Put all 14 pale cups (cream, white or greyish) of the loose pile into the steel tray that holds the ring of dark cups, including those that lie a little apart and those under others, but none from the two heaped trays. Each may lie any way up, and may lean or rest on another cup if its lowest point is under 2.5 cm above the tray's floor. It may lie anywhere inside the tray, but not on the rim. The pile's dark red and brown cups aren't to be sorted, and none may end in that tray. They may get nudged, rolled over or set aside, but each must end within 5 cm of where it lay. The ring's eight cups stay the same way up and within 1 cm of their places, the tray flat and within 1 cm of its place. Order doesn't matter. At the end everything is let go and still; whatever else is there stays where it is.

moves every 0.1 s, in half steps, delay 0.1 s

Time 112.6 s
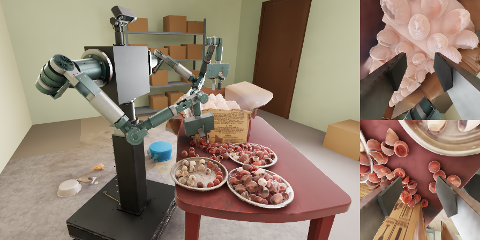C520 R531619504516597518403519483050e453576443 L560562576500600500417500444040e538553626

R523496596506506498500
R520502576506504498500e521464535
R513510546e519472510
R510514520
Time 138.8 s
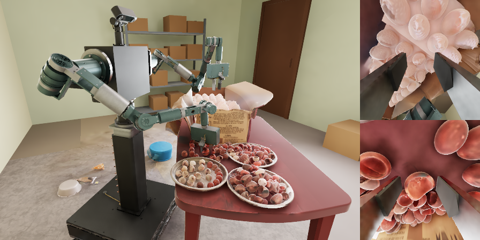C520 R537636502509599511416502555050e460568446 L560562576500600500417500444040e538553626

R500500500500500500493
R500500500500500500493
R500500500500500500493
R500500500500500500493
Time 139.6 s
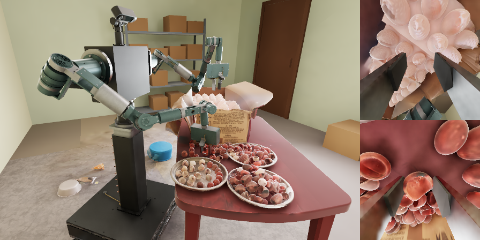C520 R537636502509599511416502554041e460568446 L560562576500600500417500444040e538553626

R499486498
R499474498
R497452497
R495430493
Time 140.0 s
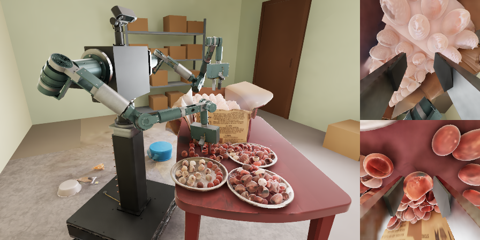C520 R536633501509599510416502554041e460568446 L560562576500600500417500444040e538553626

R500428511500490496500
R505432530504480492500
R515464569507464485500
R524490604511448477500
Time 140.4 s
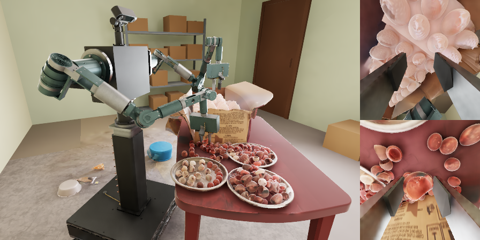C520 R538618508514598515409507540041e462565446 L560562576500600500417500444040e538553626

R518522594508454482500
R511546570505466485500
R503554537502484493500
R496554508
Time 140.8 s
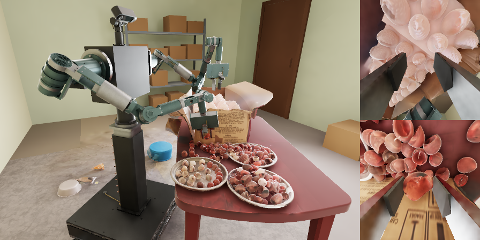C520 R541625524520595524403516516041e461564452 L560562576500600500417500444040e538553626

R500536500e500502494
R500524500e503496490
R501510497
hold
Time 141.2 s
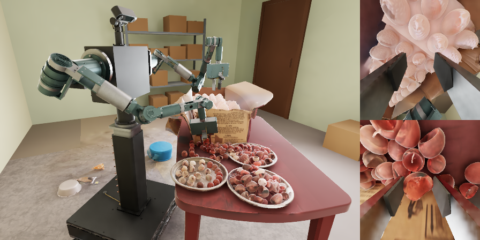C520 R541631524519595523403516516041e461564452 L560562576500600500417500444040e538553626

hold
hold
R500500500500500500514
R500500500500500500508
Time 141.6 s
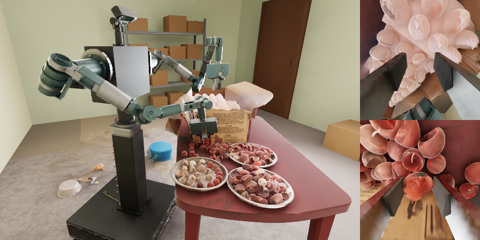C520 R541631524519595523403516516045e461564452 L560562576500600500417500444040e538553626

R499488496
R495474493
R474454488498500501500
R454442485495500504500
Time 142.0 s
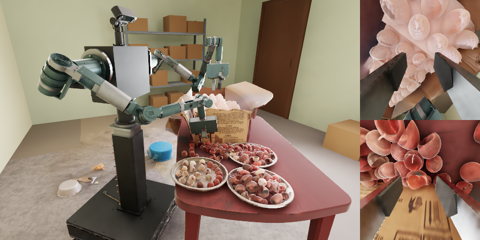C520 R538626522518596522402515516050e461565449 L560562576500600500417500444040e538553626

R426460489493502509500e501506468
R405484492490504512500e495510476
R427508497491502510500
R448524504493502509500
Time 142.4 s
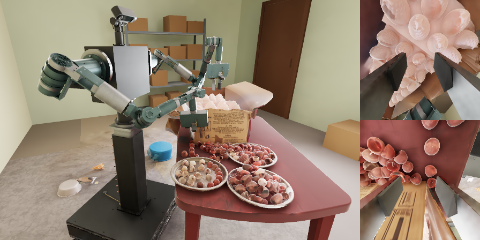C520 R521620522512598517402509517050e460567445 L560562576500600500417500444040e538553626

R474526503496502506500
R495522504
R501512502
hold
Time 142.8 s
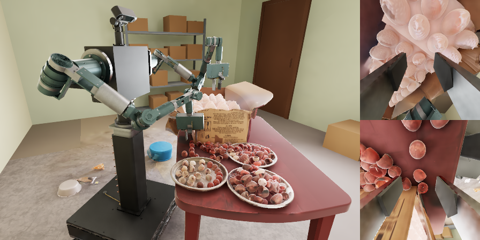C520 R518625521509599514402506519050e459569445 L560562576500600500417500444040e538553626

hold
hold
R501512502500498500495
R503526501500498500495
R503534501500500500493
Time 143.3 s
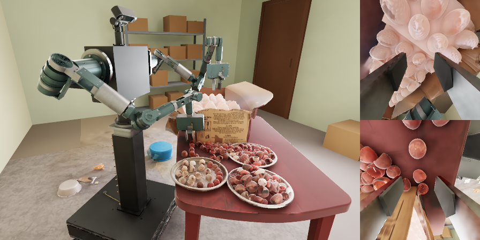C520 R518627522509599515402506518047e459569446 L560562576500600500417500444040e538553626

R501536504500500500493
R501532504
R501526504
R501522504
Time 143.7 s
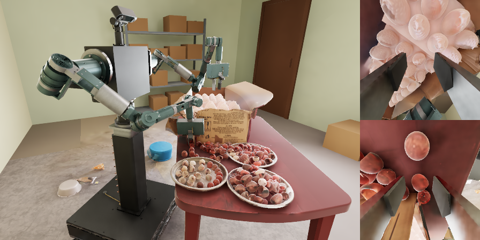C520 R519635522509599515402506518041e457571447 L560562576500600500417500444040e538553626

R500518504
R501510502e504494494
Re505494492
hold
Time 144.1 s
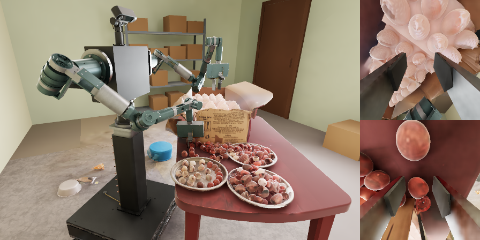C520 R519637523509599514402506517040e457571447 L560562576500600500417500444040e538553626

hold
hold
R499500498500500500495
R500498500500500500495
R500500500500500500493
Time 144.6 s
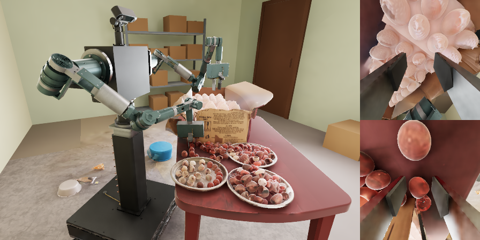C520 R519637523509599514402506517037e458570447 L560562576500600500417500444040e538553626

R500500500500500500493
R500500500500500500493
R500500500500500500493
R500498500500500500493
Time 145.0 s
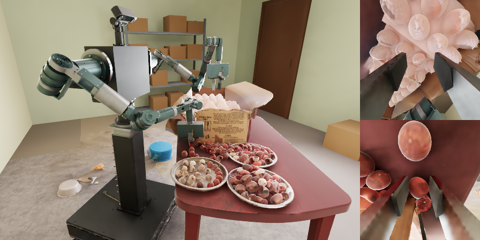C520 R519637523509599514402506517030e458570447 L560562576500600500417500444040e538553626

R500498500500500500495
R500500500500500500495
R506496500500500500507
R514490497
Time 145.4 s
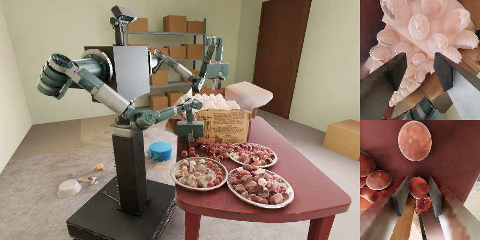C520 R519637523509599514402507517029e458570447 L560562576500600500417500444040e538553626

R516496496
R516506498
R508506499
hold
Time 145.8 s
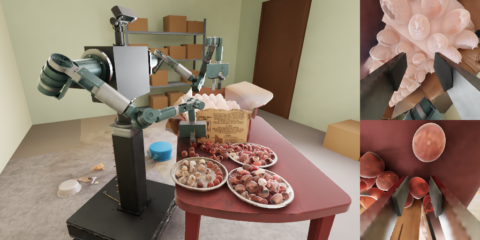C520 R522637522509599514402507517029e459569448 L560562576500600500417500444040e538553626

hold
hold
R500500500500500500514
R500500500500500500508
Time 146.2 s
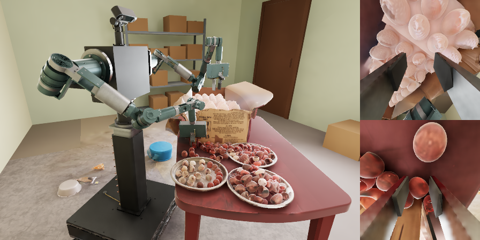C520 R522637522509599514402506518034e459569448 L560562576500600500417500444040e538553626

R499484498
R498468494
R496436484
R494410477
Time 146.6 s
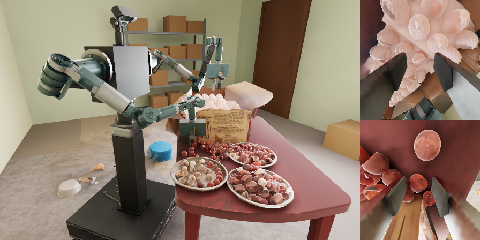C520 R521630521508599514402506517038e460567444 L560562576500600500417500444040e538553626

R495420434497488499500
R493438396495478498500
R494452374493476498500
R494460368491474499500
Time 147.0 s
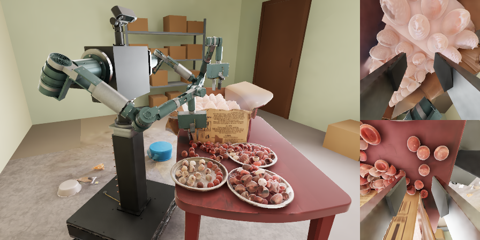C520 R519617506507599513400506506038e462565432 L560562576500600500417500444040e538553626

R492462371491474499500
R494462368491476499500
R495460365492474501500
R492460364492474501500e476488417
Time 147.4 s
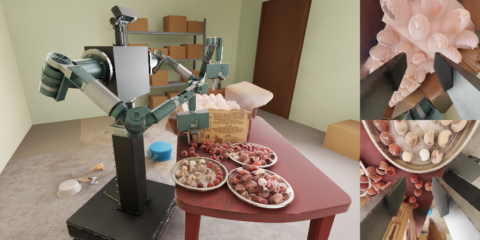C520 R517608478504600508401506485038e460562412 L560562576500600500417500444040e538553626

R493460366494476500500e471490423
R490464369494476502500
R493462377494476502500
R493464379494476500500
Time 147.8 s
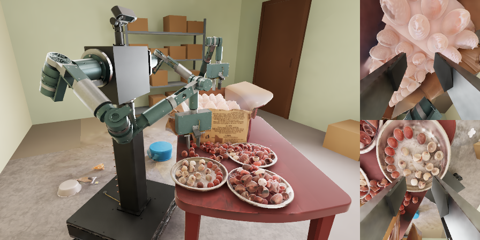C520 R515599447501600503407502463038e454557394 L560562576500600500417500444040e538553626

R495470400494480500500
R496476420496486501500e479488467
R497482446498490501500e487498481
R498490465498494501500
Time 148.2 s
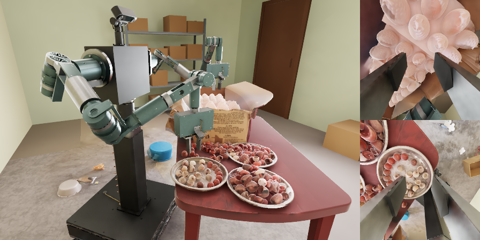C520 R514593429500600501412501452038e450553384 L560562576500600500417500444040e538553626

R497496482
hold
hold
hold
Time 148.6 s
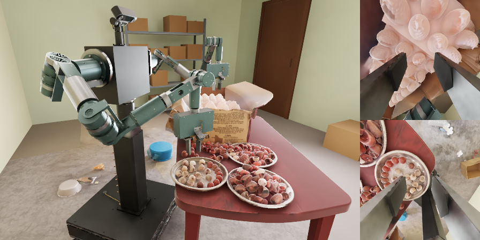C520 R513593428500600500413500450038e449552383 L560562576500600500417500444040e538553626

hold
hold
hold
hold
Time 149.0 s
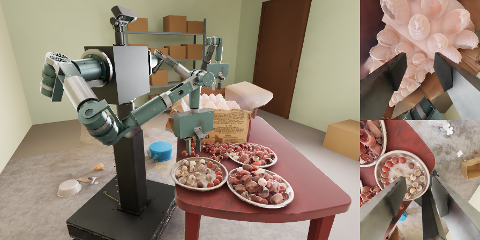C520 R513593428500600500413500450038e449552383 L560562576500600500417500444040e538553626

hold
hold
hold
hold
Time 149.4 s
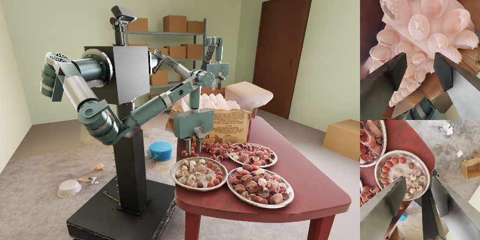C520 R513593428500600500413500450038e449552383 L560562576500600500417500444040e538553626

hold
hold
hold
hold
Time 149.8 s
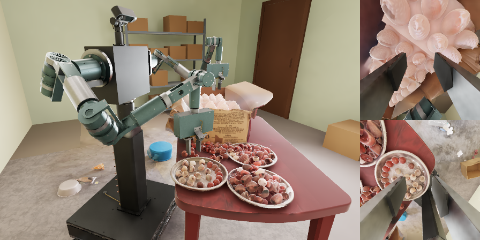C520 R513593428500600500413500450038e449552383 L560562576500600500417500444040e538553626

done
